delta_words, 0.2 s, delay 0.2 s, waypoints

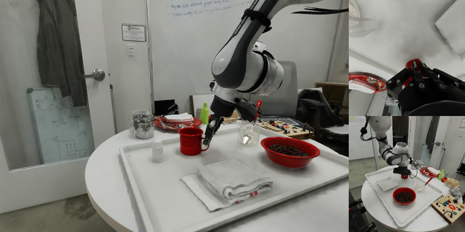R 110 252 620, -32 93 15, -44 0 -90, 13. Camera 311, 0 25 97, 100 1 0

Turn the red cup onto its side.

R left 3 up 8 near 2 tipnear 2 cw 4 tipright 2 close 12
